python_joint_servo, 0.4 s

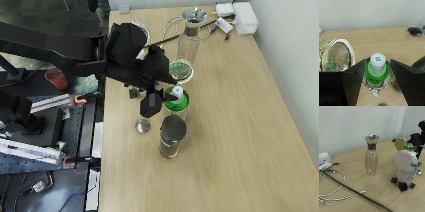R joints 4 94 64 -4 8 5, 478 12 210, 83 -7 -55, -8 -100 0, 48. Camera 417 -244 616, 4 46 -89, 100 -7 1
arm.servo_j([0.072, 1.641, 1.110, -0.062, 0.131, 0.087])
arm.gripper.move(0.048)

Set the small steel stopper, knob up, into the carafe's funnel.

arm.servo_j([0.044, 1.360, 0.839, 0.123, 0.090, 0.072])
arm.gripper.move(0.030)
